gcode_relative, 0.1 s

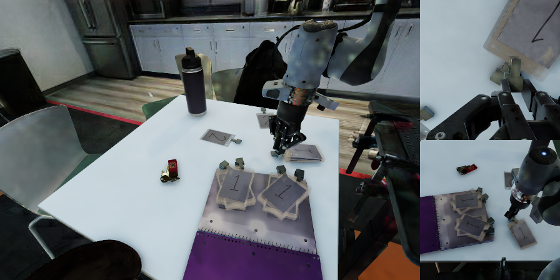R 438 15 40, 10 4 -99, -75 66 -5, 20. Camera 403 541 467, 37 -70 -61, -91 -42 -7

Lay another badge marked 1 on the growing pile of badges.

G91 G1 X-0.3 Y-0.2 Z-0.3 A0.0 B0.0 C0.0 S0.0
